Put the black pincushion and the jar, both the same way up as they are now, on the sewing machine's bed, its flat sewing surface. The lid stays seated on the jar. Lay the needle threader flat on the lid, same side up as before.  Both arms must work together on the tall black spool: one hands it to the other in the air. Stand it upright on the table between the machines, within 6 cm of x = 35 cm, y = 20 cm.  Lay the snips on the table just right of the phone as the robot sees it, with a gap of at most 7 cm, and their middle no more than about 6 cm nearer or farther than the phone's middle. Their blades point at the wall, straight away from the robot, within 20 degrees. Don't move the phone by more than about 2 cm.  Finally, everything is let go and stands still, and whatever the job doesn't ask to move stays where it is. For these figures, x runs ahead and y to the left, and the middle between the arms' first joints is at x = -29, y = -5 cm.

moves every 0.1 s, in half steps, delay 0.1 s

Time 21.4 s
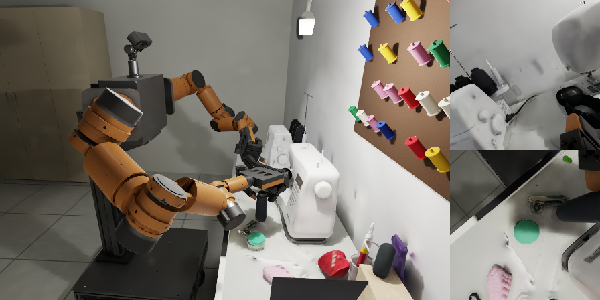C520 R537637491496599515400497496018e462577386 L552629567588547511524478405111e492608678

L485520490507516495500e503496494
L476528485511522495500e505494489
L469534480511530491500e506492485
L463536474511536491500e506492485
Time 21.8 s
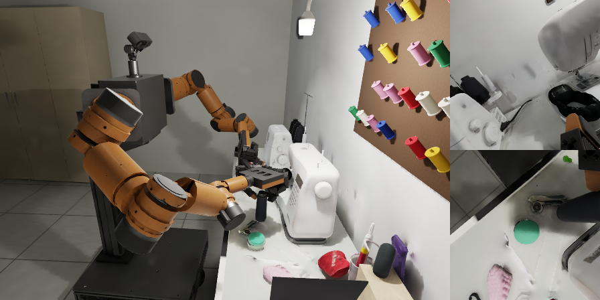C520 R537637491496599515400497496018e462577386 L548634565591541501509484402111e492607677

L454536473511538491500e508490483
L448532472507542489500e508490483
L442530473503544492500e508490483
L439524475499544492500e508488483
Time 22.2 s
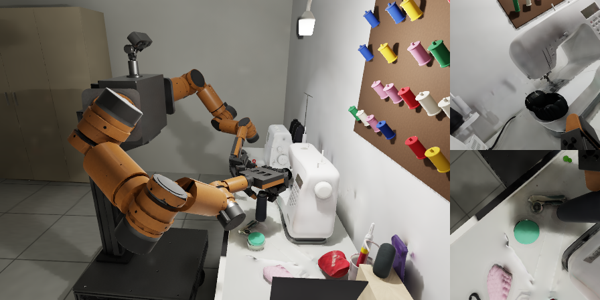C520 R537637491496599515400497496018e462577386 L537642559590534474476491403111e494605673

L439518479497542492500e506490485
L444512483495536495500e506490485
L448506486494532497500e507490487
L456502489494528499500e505492487
